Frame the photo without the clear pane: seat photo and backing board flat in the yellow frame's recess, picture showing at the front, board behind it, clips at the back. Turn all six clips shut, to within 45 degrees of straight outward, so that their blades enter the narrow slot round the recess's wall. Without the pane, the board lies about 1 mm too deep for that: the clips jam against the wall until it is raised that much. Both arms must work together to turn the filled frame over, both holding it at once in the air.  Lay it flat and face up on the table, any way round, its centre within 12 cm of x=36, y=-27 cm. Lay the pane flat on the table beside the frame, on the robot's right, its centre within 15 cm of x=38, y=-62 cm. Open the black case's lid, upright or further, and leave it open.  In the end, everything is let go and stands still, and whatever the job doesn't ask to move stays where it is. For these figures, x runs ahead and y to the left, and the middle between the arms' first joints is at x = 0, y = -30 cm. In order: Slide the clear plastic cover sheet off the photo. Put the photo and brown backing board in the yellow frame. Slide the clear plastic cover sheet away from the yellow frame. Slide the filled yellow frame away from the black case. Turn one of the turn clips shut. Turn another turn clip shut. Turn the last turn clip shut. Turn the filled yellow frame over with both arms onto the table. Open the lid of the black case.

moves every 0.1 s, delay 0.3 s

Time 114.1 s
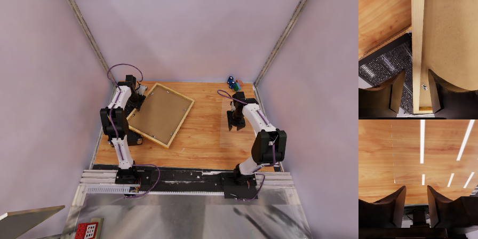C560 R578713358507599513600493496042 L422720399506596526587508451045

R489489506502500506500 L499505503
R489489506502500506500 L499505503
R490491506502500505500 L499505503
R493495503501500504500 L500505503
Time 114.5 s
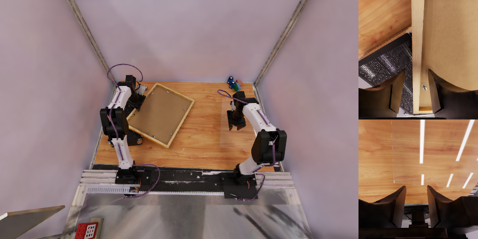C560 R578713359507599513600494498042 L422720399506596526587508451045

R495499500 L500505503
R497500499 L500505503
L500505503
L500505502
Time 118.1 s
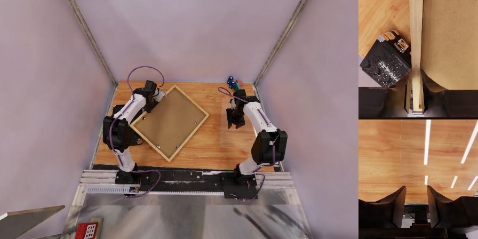C560 R576710360501599515600499497042 L445713390500592538569528433014

L536484509506530498490
L537485510506529498490
L539486511505529498490
L541490513504528497490
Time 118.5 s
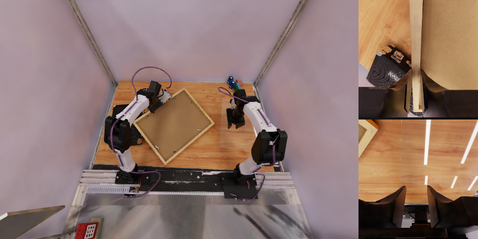C560 R576710360501599515600499497042 L452712391508592539555528421014

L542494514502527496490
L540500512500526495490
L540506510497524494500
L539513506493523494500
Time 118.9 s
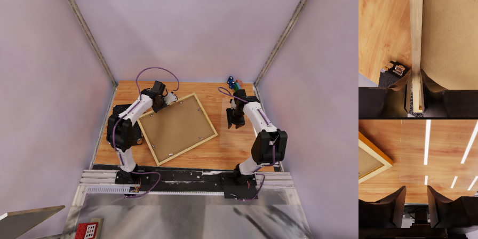C560 R576710360501599515600499497042 L461713393517592535535528411008

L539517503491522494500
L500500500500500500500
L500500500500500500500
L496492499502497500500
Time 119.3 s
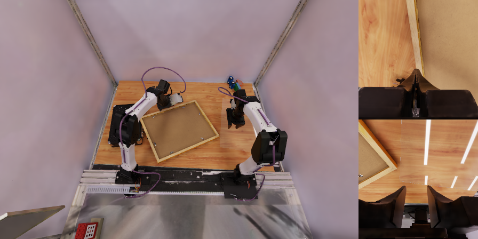C560 R576710360501599515600499497042 L470717398526592528516524404000

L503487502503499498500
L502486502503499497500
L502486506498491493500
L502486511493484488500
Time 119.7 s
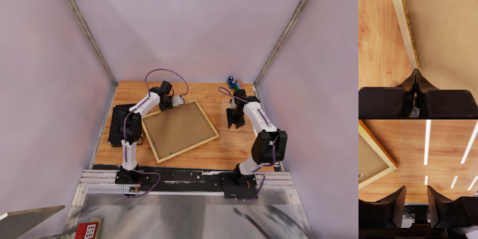C560 R576710360501599515600499497042 L471722398525594523512521403000

L504488514489477484500
L501497509483473482500
L501505501478472481500
L504504497477472480500
L506500496477472480500
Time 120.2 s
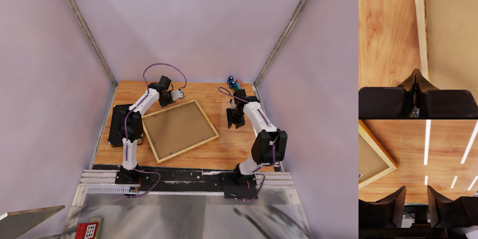C560 R576710360501599515600499497042 L472717405530592527526519405000

L507497496477472479500
L507496496477472479500
L507498496477472479500
L507498495477472479500
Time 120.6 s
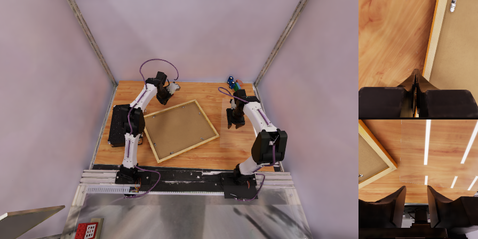C560 R576710360501599515600499497042 L472719408537590521552499415000

L508497495477472479500
L508495496477472478500
L509494497478472478500
L509495498478472478500
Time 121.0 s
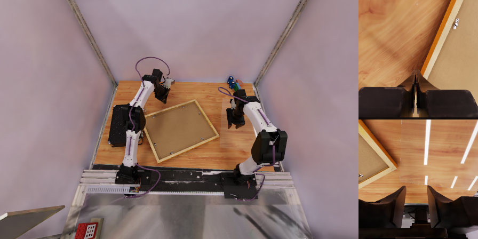C560 R576710360501599515600499497042 L473719411547587518571476433000

L509497499478472478500
L510500502479472477500
L510504504480472477500
L510509504480472477500
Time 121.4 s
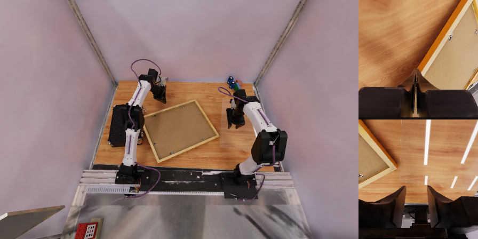C560 R576710360501599515600499497042 L474719412555582518580455460000

L510505507482471478500
L511499510485471477500
L511492513488471477500
L510487514489471477500
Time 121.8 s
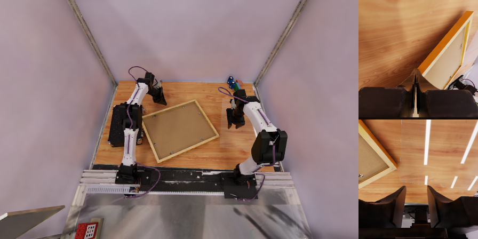C560 R576710360501599515600499497042 L475725412562576517578438494000

L509482516491471477500
L508481517492471477500
L508483517491471477500
L507478515496480482500
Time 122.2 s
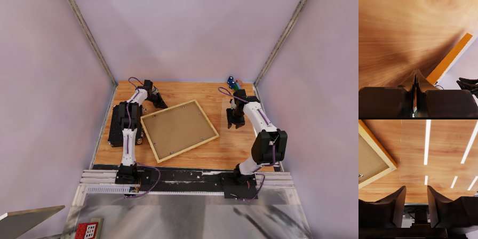C560 R576710360501599515600499497042 L477733413566572521568431525000

L506472514500488486500
L506467511504494490500
L504468507504497492500
L503471503504499494500
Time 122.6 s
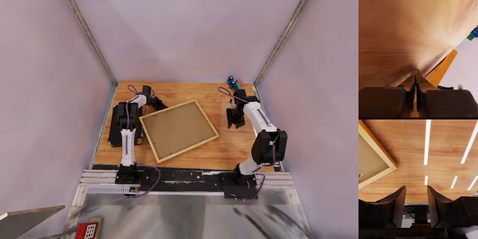C560 R576710360501599515600499497042 L478737416568566531546428552000

L503472501504500494500
L502475500504501495500
L501483500503501497500
L501494499
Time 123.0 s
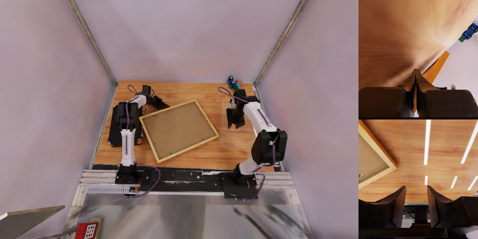C560 R576710360501599515600499497042 L479735419570563535541426553000

L500504498
L500507498
L500507498
L500507498
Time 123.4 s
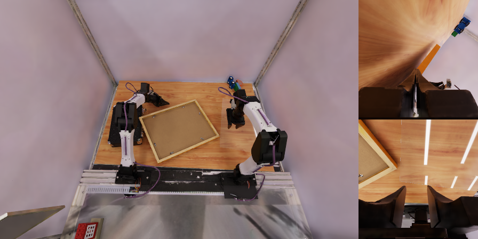C560 R576710360501599515600499497042 L479727419572558537538422549000

L500507498
L500507498
L500507498
L500507498
L500507498
L499488498
L499470498
L501465496504507508514
L503459499513514515508
L503458498520521522512
L503464492522525526500
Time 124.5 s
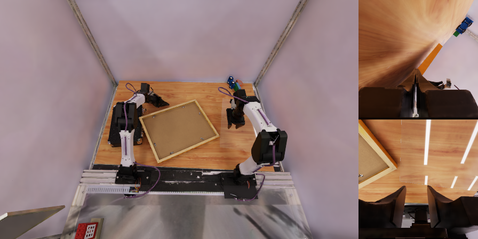C560 R576710360501599515600499497042 L479727418572560534539424553000

L502472483521527528510
L498477479520529528509
L492481478518530528513
L489477480519531528509
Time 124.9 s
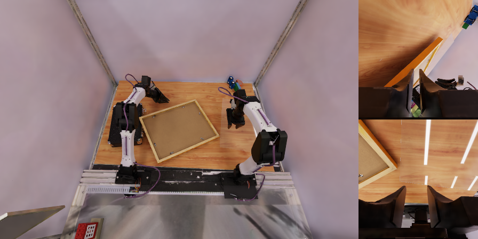C560 R576710360501599515600499497042 L480719418569565532555424536010

L487481480518532527513
L486488477516533528509
L485492475514535527513
L483490477514536526508
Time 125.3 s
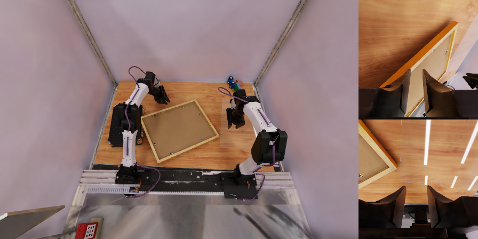C560 R576710360501599515600499497042 L479717411559577524579438502024

L482487480513537525510
L481485483513537524506
L481481486513538523505
L481482486511538523500
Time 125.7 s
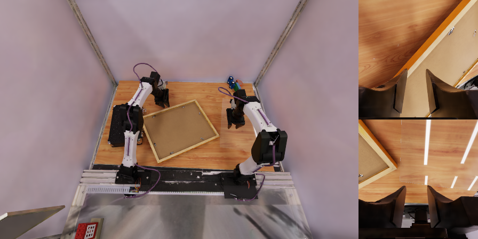C560 R576710360501599515600499497042 L476720403547587514586458470036

L481480488511539522500
L482479491510539522500
L482478495510540521500
L484475498511540520500
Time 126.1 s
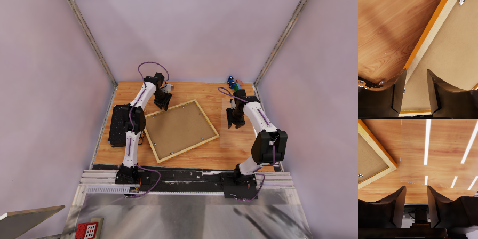C560 R576710360501599515600499497042 L470721398534594506576477439040

L487478500509529515500
L490480501507519510500
L492479501505510506500
L493479500505505504500
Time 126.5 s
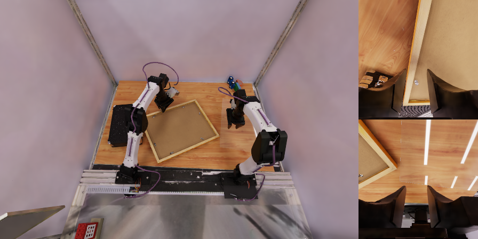C560 R576710360501599515600499497042 L466720396520598502551492414040

L495479500505503503500
L496480501505502502500
L497481501504501502500
L499485501503500501500
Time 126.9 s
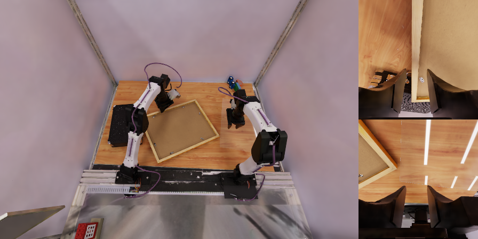C560 R576710360501599515600499497042 L464720396515599501541495409040

L501492501
L501500498
L501503498
L501503499
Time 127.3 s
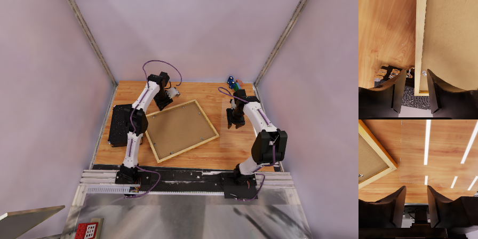C560 R576710360501599515600499497042 L463715397513599505540500408040

L500503499
L500503499
L500503499
L500503499
L500503499
L500503499
L500502500
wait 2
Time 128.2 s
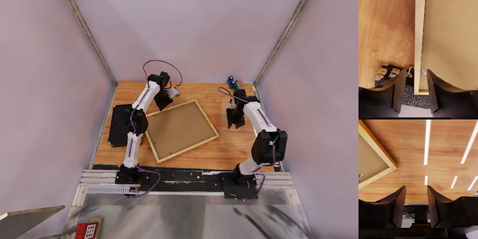C560 R576710360501599515600499497042 L463714396513599505540500408040

hold
L501508501499501500500
L500515501
L500522502497502500500
L500525503497503500500
L501517506
L501521505
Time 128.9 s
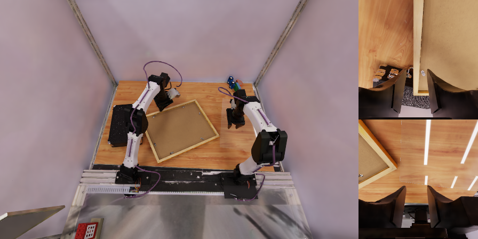C560 R576710360501599515600499497042 L463717395512599503540498408040

L500522504
L500521503
L499519504
L500517505
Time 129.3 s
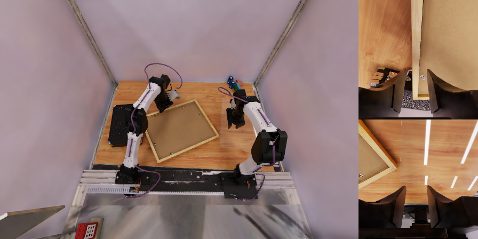C560 R576710360501599515600499497042 L463720395512599502540497408040

L500514505
L500512505
L500511505
L500508504
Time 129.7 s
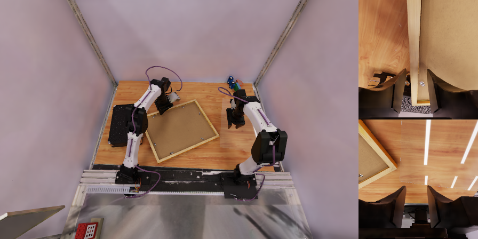C560 R576710360501599515600499497042 L462725395511599500540496408040

L501506504
L500506504
L500505504
L500505504
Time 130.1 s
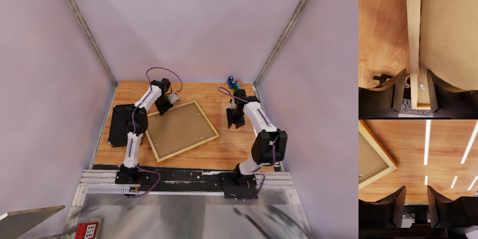C560 R576710360501599515600499497042 L462726395511599501539496408040

L500505504
L500505504
L500505503
L500505503
L500505503
L500505503
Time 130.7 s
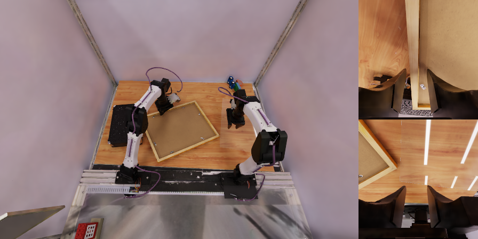C560 R576710360501599515600499497042 L462726395512599501538496407040

L500505503
L500505503
L500505503
L500505503
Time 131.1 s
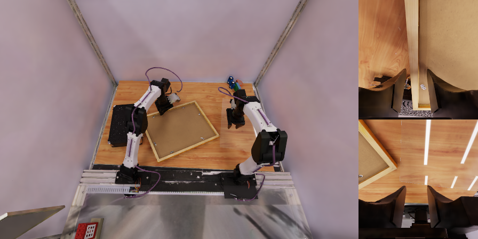C560 R576710360501599515600499497042 L463726395513599501537496407040

L500504502
L500504502
L500504502
L499504502
L499504501
L499504501
L499504501
L499504501
L499504501
L499503500496498502500
L499502500493498503500
L499502499493498503460
L497501493493498503460
L495501488493498503472
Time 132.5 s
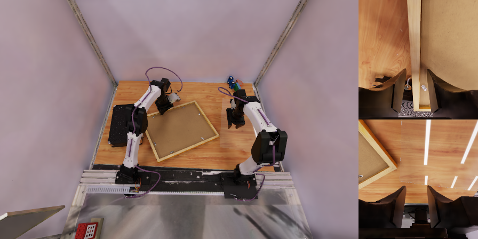C560 R576710360501599515600499497042 L463727397513599502537497407040

L493501490495499504487
L493500490495499504487
L493500490495499504487
L493500490495499504490
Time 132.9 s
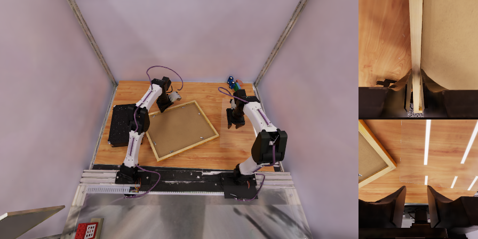C560 R576710360501599515600499497042 L465727398514599500538494408014

L493500490495499504490
L493492491502500504490
L492483492508501504490
L491476492513502504490
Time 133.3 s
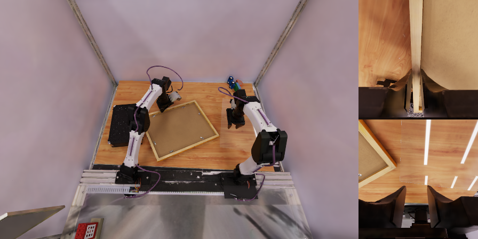C560 R576710360501599515600499497042 L465727398514599499538494408014

L492470495516503504490
L497467501519505502490
L500465506521506501490
L505466507521507500490
